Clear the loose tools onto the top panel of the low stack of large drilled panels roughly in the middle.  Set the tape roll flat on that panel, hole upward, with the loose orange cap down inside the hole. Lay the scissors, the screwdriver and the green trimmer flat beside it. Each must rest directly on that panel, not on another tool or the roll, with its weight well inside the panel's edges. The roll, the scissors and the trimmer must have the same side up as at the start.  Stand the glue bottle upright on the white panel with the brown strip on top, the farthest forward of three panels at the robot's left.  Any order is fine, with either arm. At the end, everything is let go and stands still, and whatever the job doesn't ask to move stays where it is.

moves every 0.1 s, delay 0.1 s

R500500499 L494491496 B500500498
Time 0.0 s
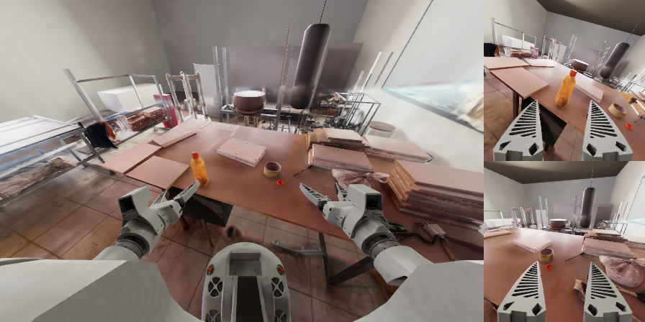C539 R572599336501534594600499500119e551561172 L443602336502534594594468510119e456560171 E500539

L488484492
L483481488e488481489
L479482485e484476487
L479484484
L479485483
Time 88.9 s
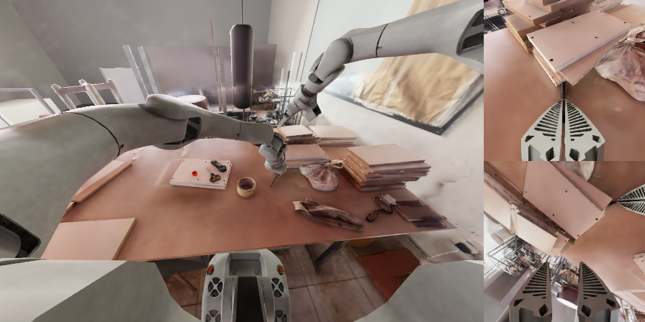C539 R560580438490578562424534445074e601502312 L552640394530584544583500444002e461521326 E500539

L492482491
L493474491
L492471492
L491471492e477487501
L495481496e484493500
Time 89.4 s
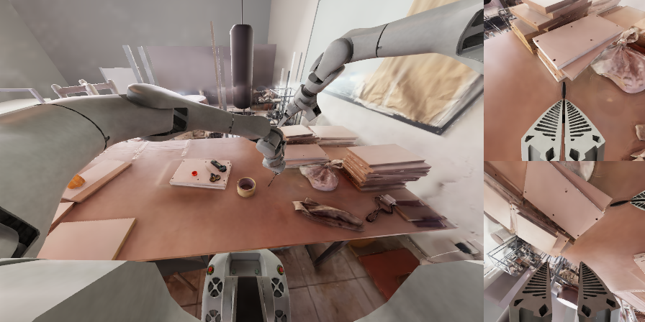C539 R560580438490578562424534445074e601502312 L547630389530585544583500444002e454516326 E500539

L498493499
L500497499
L501497499
L501497500
L501497500
L501497500
hold
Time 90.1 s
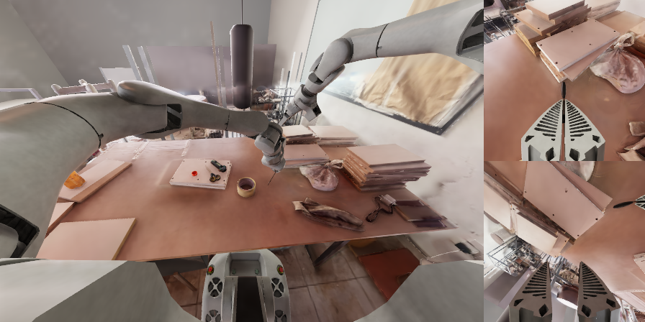C539 R560580438490578562424534445074e601502312 L547629388530585544583500444002e451515326 E500539

hold
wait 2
L493492500500501500498
L485483500499503500498
L474482503497505500498
L468484505497505501498
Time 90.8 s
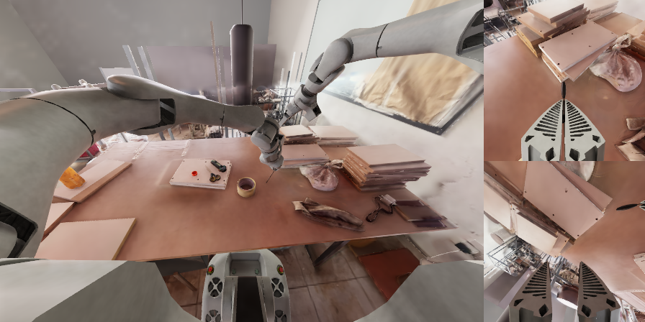C539 R560580438490578562424534445074e601502312 L542624388532585541581498441002e446511326 E500539

L464488507497505501498
L463490507498505501498
L461492508498504501498
L462493507498504500498
L461495508498504500498e472500493
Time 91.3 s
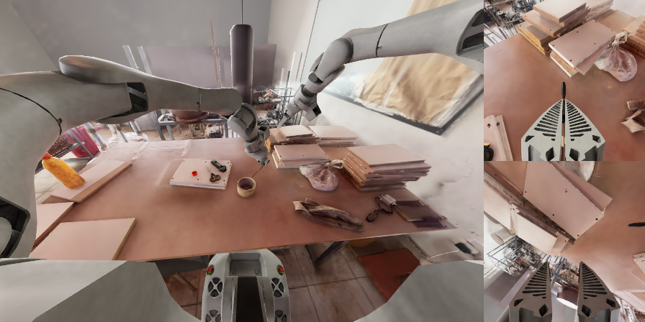C539 R560580438490578562424534445074e601502312 L526619390535587534576495435002e433505323 E500539

L460496507498504500498e473502493
L460500505497504500498
L460500506497504500498
L460498509498503500498
L460498509499503500498
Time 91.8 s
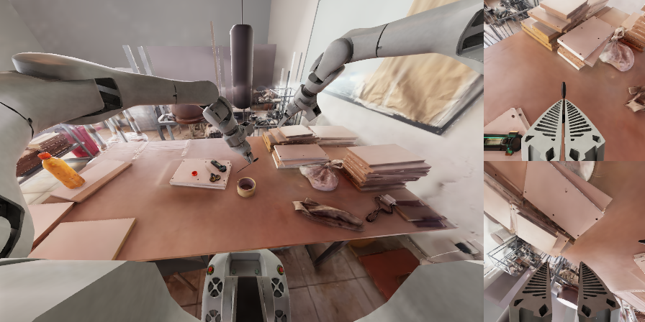C539 R560580438490578562424534445074e601502312 L508617393539588527570491429002e422504319 E500539

L460498508500503500498e477503490
L460499508500502499498e478505490
L460503505499502499498
L460504504499503500498
L461500507500503500498
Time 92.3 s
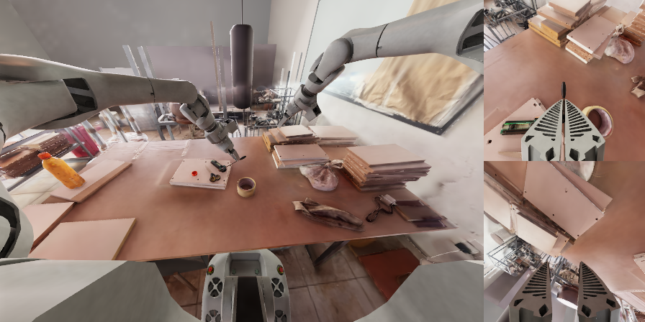C539 R560580438490578562424534445074e601502312 L490616396541588524565490425002e412504315 E500539

L461498510500502499498
L462498511501502499498
L463499511502502499498e484507490
L463500510502502499498e484509490
L462505506501502499498
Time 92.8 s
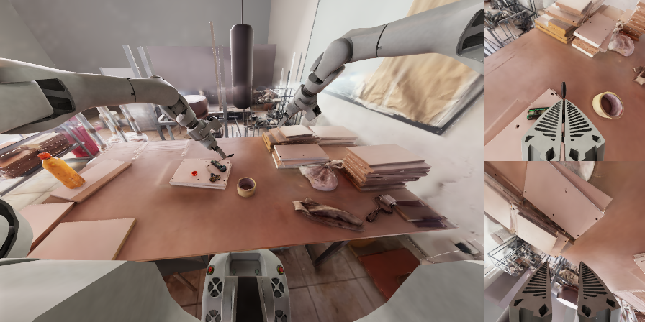C539 R560580438490578562424534445074e601502312 L473615400544587524562490422002e406505311 E500539

L461506506502502500498
L462504508502502500498
L462503508502502500498
L462503509503502500498
L462504509503502500498
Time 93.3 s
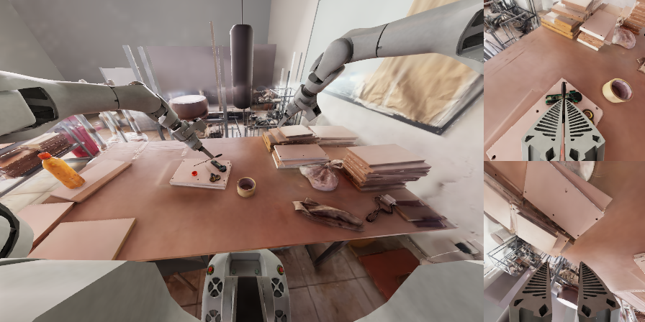C539 R560580438490578562424534445074e601502312 L455617403546586524558492419002e401507307 E500539

L462506508503502500498
L463509506503502501498e492513495
L462511505503502502498e492514495
L464518503502502502498
L468519503502503501498
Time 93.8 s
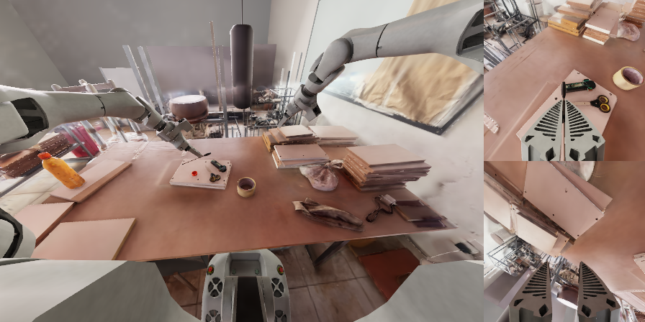C539 R560580438490578562424534445074e601502312 L438619407546585528555497417002e398511305 E500539

L480513502502502501498
L489517499
L493519499500502501498
L493521499
L497514498
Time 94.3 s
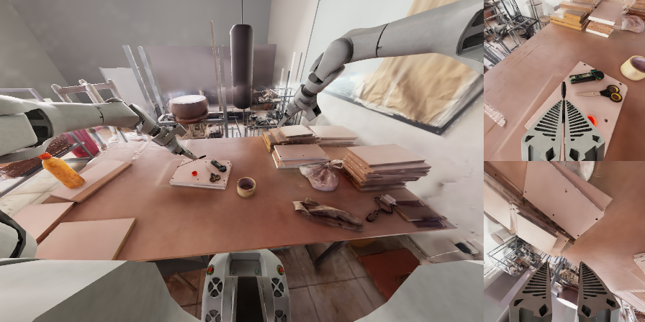C539 R560580438490578562424534445074e601502312 L432625409546584529554499416002e398515306 E500539

L498512497
L498512498
L498513498
L499511498
L499509498
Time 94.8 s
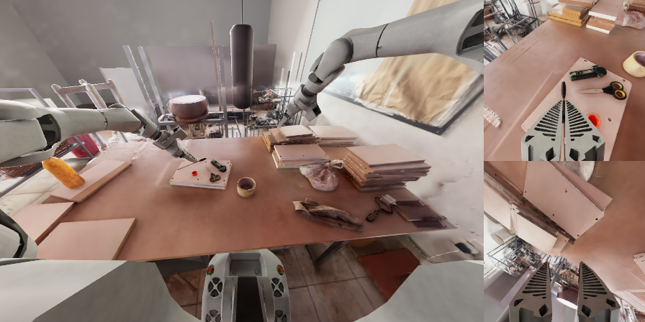C539 R560580438490578562424534445074e601502312 L432629408546584528553499415002e400518308 E500539

L499509499
L499510499
L499509499
L499506499500501501514
L499504499500501501514
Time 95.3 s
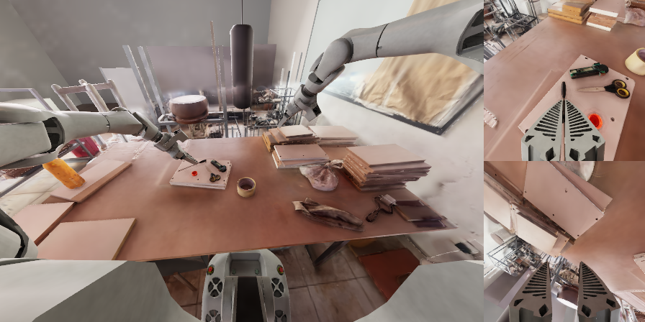C539 R560580438490578562424534445074e601502312 L432632408546584528553499415003e400519308 E500539

L499503499500500501511
L498503499
L498503498
L498503498
L498502498
L499501499
hold
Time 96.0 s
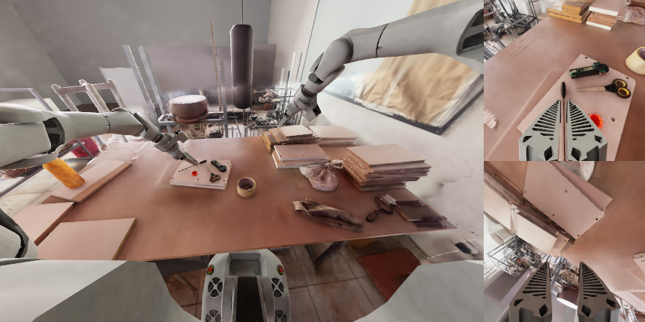C539 R560580438490578562424534445074e601502312 L432632408546584528553500415014e400519308 E500539

hold
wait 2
L497488498
L495475497
L496462497
L498457495500498499500
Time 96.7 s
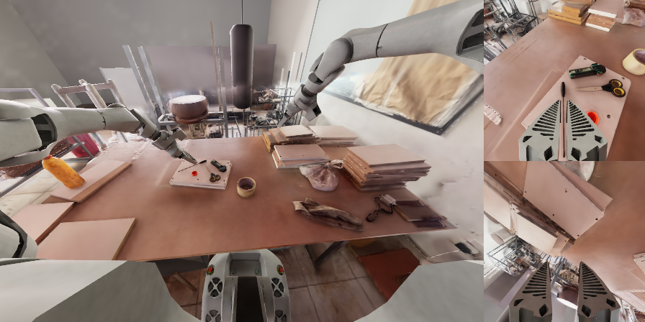C539 R560580438490578562424534445074e601502312 L430625407545585528553500415014e398515305 E500539

L509463491498495499533
L520470488497493499533
L529477486497493499519
L530481485497494499500
L532485483497494500500e492499489
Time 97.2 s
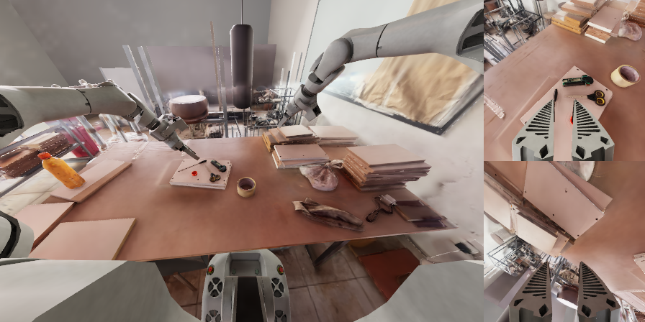C539 R560580438490578562424534445074e601502312 L439613400542586528561495421046e393508299 E500539

L532487483498494500500e493501491
L531500475496494500500
L531498478496494500500
L533496480497495500500
L533498479497496501500
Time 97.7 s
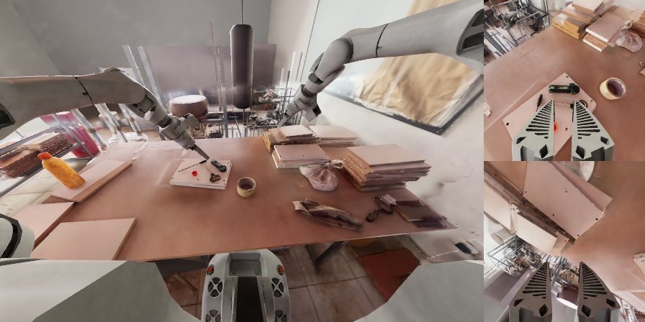C539 R560580438490578562424534445074e601502312 L454608393538587530570494429046e391507296 E500539

L533499478498497501500
L534499478498497501500
L533500478498497501500
L534501479498497502500
L534502479499497502500
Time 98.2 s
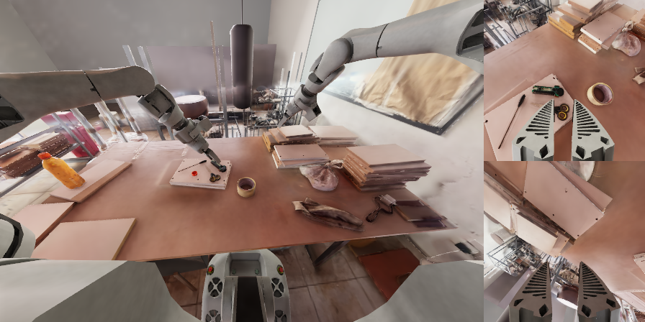C539 R560580438490578562424534445074e601502312 L469608383534589530575494434046e393507299 E500539

L534502479499498502500
L535503481499498502500
L535502483500497502500
L524500490
L521502492500499500500
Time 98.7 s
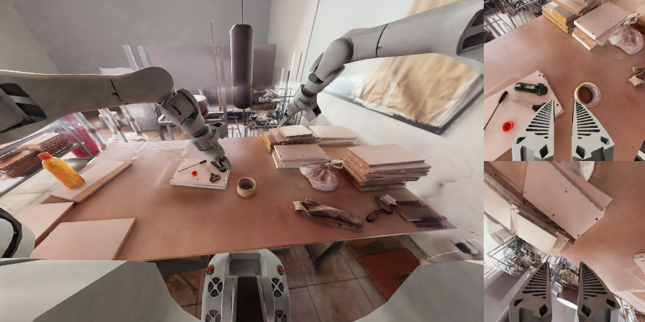C539 R560580438490578562424534445074e601502312 L483610373528591530578497438046e398506304 E500539

L521505491500498501500
L523506489
L516502493
L511505496499499500500
L510509496
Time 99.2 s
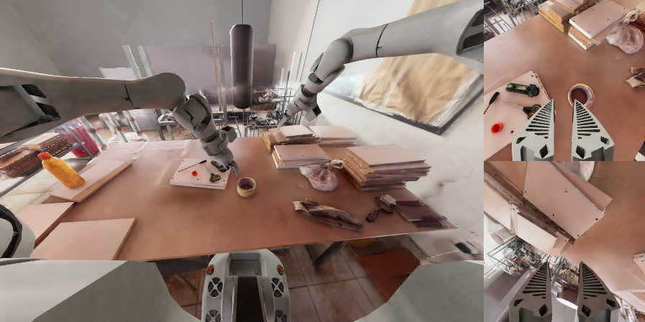C539 R560580438490578562424534445074e601502312 L489613370525592531579499439046e401507307 E500539

L510509497499498500500
L508507497
L507506497
L507506497499499500500
L507506497e508493505
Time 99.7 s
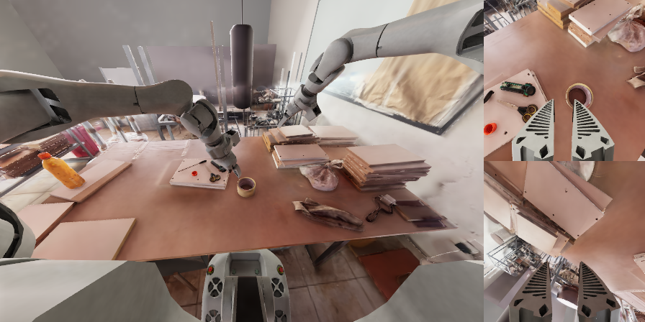C539 R560580438490578562424534445074e601502312 L491617369523592531580500440046e404507310 E500539

L508505497499498500500e508491505
L508497502
L506497501
L503499500
L503499500
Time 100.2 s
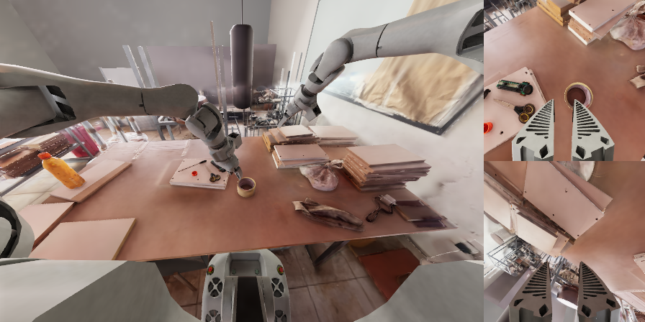C539 R560580438490578562424534445074e601502312 L492619368522593531581500441046e406506311 E500539

L503499500
L502499500
hold
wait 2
L504510503500500500489
L508521507500500500489
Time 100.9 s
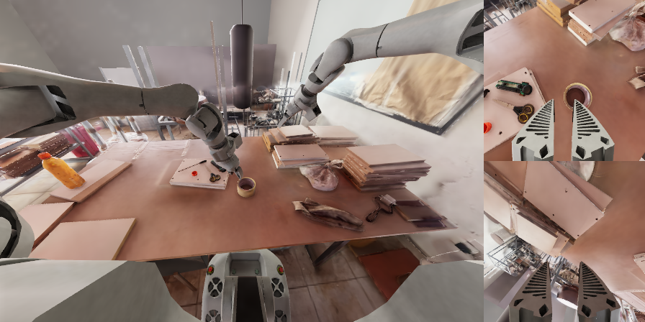C539 R560580438490578562424534445074e601502312 L494619369523593531581499442041e407507312 E500539

L508529509500500500494
L508531509
L506528507
L505525506
L504519505
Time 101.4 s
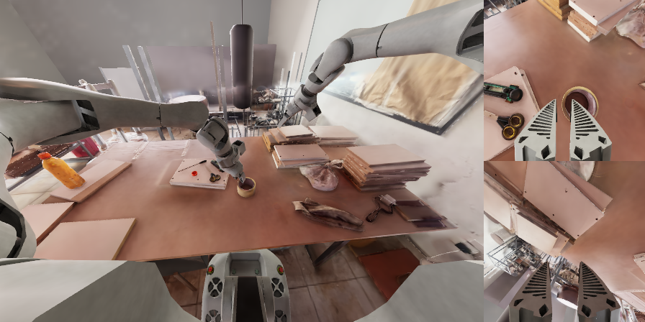C539 R560580438490578562424534445074e601502312 L497632373523592530581499442034e412513316 E500539

L503516504
L501509503501500500465
L500504502501500500465
L499502501500501500484
L498502501500501501487
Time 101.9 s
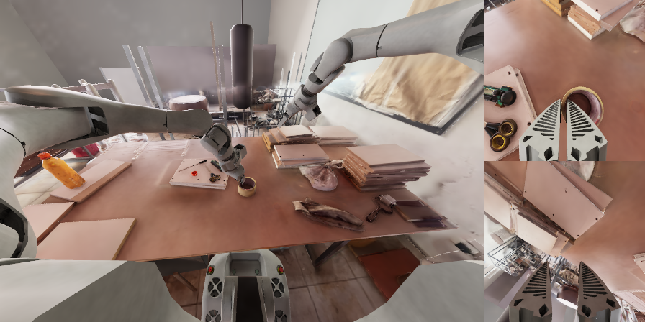C539 R560580438490578562424534445074e601502312 L499635374524592531581499442013e414515317 E500539

L497502501500500501488
L498501500500500501488
L498495500
L498490499
L499482499
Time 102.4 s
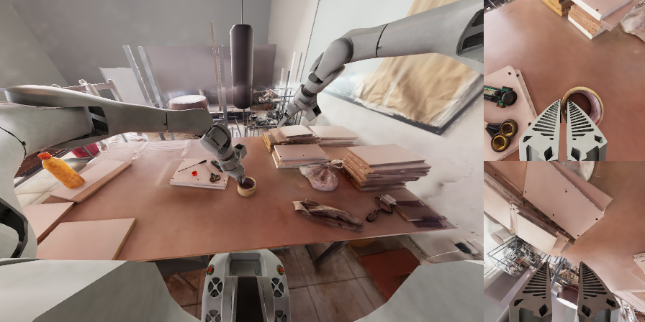C539 R560580438490578562424534445074e601502312 L498634374522593531581500442013e413514317 E500539

L501476500
L501473501
L501472500
L501482500
L501492501
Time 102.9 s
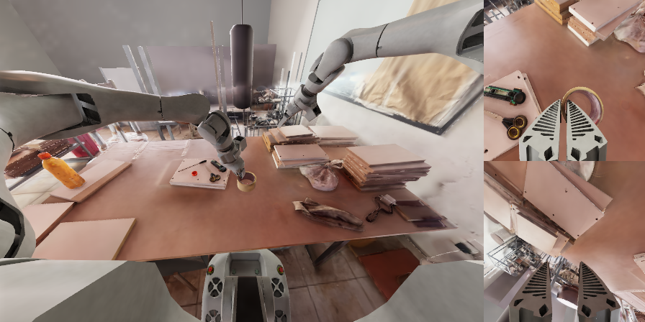C539 R560580438490578562424534445074e601502312 L498624374522592531581500442013e413509316 E500539

L501498499
L501498499
L501498499
L501498499
L501498499
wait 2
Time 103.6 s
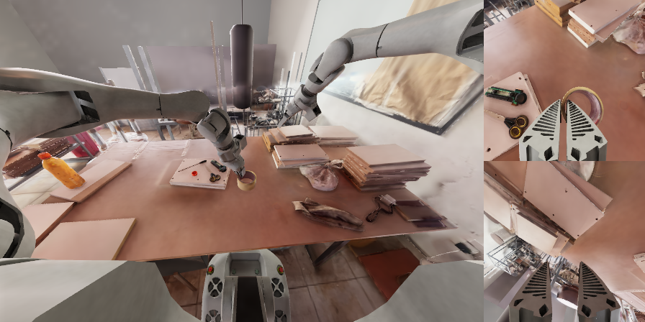C539 R560580438490578562424534445074e601502312 L498623374523593531581499442013e412508315 E500539

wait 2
L494490502500502500490
L489481504500504500490
L479479509500505500490
L470481514501505500490
L465485515500504500490
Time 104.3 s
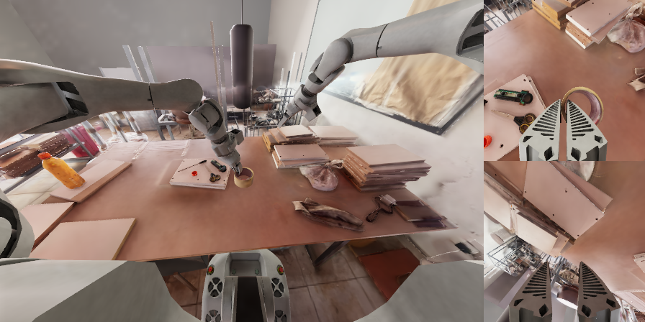C539 R560580438490578562424534445074e601502312 L492616375525593528577499436012e408505312 E500539

L464489514500504500490
L463492514500504500490
L463493512500504500490
L463495512500503500490
L463496513500503500490
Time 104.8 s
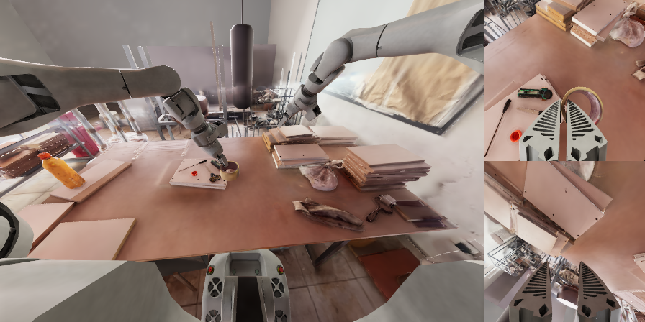C539 R560580438490578562424534445074e601502312 L475612381528593526571498430012e401503306 E500539

L463497513500503500490
L464497513500503500490
L464498513500503500490
L464499513500503500490
L466498515501503500490
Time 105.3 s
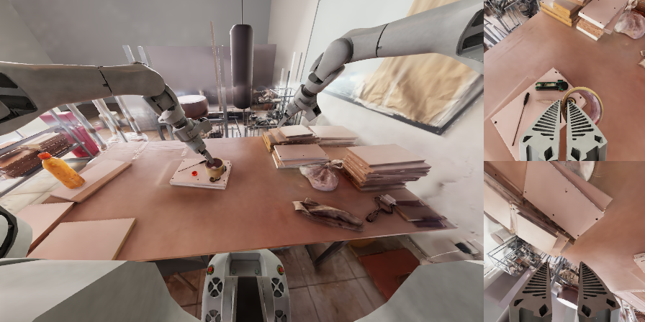C539 R560580438490578562424534445074e601502312 L457611386529593523566498425012e396503301 E500539

L466499516501504500490
L466500516501504500490
L467501516502503499490
L467504515502503499490
L466507514501504500490
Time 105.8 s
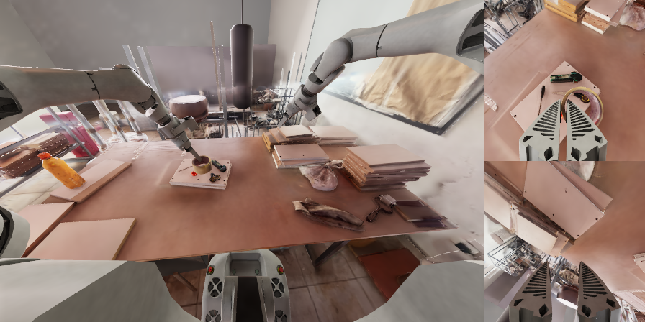C539 R560580438490578562424534445074e601502312 L441613393531593522561498421012e395503300 E500539

L468511514501504500490
L474514512502504500490
L484513506501503501490
L492515502
L496518502500502501490
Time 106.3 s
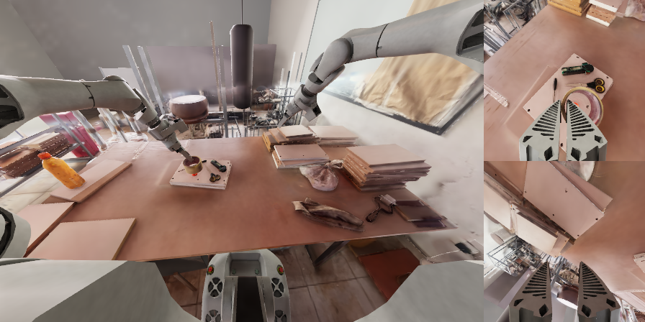C539 R560580438490578562424534445074e601502312 L430617397532592522558499418012e395505301 E500539

L496519501
L496513501e500510502
L497511500e499510501
L498514497
L497513497
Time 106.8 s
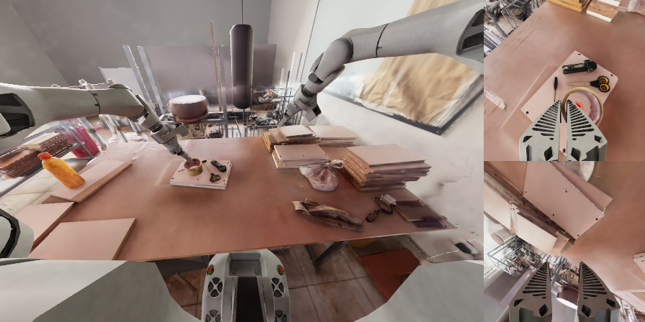C539 R560580438490578562424534445074e601502312 L430623397532592521557499418012e396508302 E500539

L497509500
L499507501
L499507501
L500508501
L500507501
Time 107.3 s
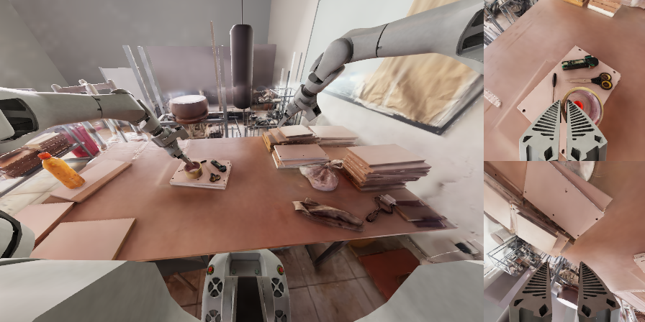C539 R560580438490578562424534445074e601502312 L429626397531593521557500418012e396510303 E500539

L500505501500501500518
L500502501500501500518
L501502501500501500516
hold
hold
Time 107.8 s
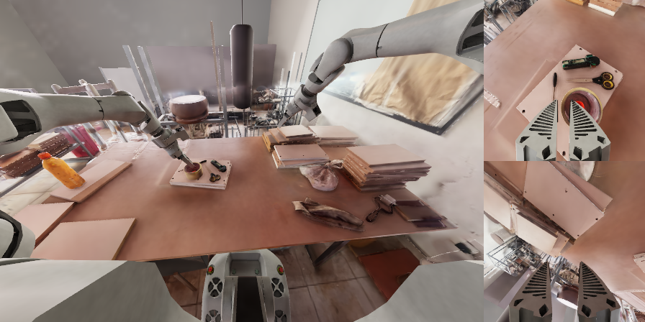C539 R560580438490578562424534445074e601502312 L429627398532592521557500418028e396510303 E500539

hold
hold
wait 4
L498489499
L497479498
L495466497
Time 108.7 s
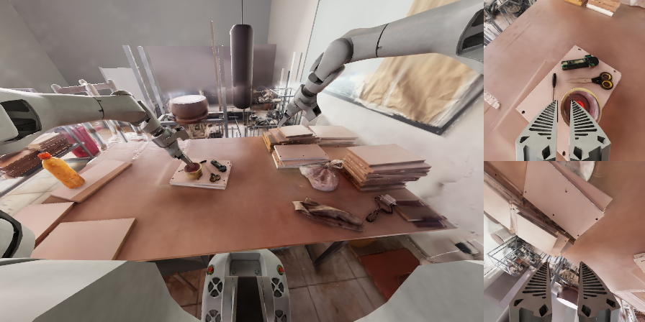C539 R560580438490578562424534445074e601502312 L429624397532592521556499417028e395509302 E500539

L493459496
L495461490501499500540
L496466483501499500540
L497480483500499500529
L497491488500499500510
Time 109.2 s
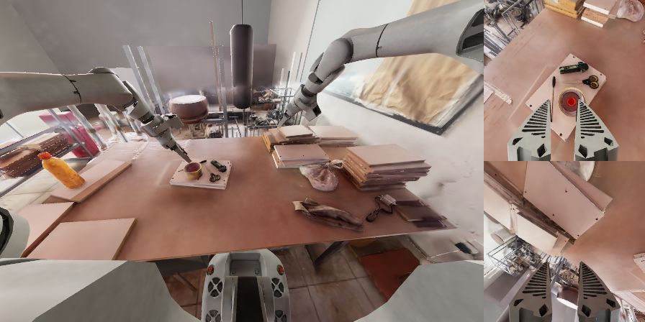C539 R560580438490578562424534445074e601502312 L428608392532592521556500417070e391503295 E500539

L498498490
L498499492
L498499493
L498499493
L498499493
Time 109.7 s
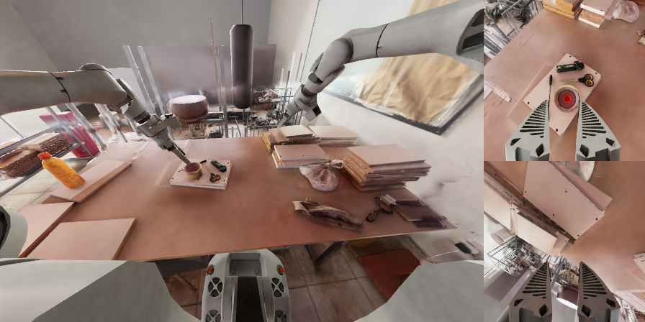C539 R560580438490578562424534445074e601502312 L428608388532592521556500417073e389503291 E500539

L499499495
L499499497
L499499499
L498499499
hold
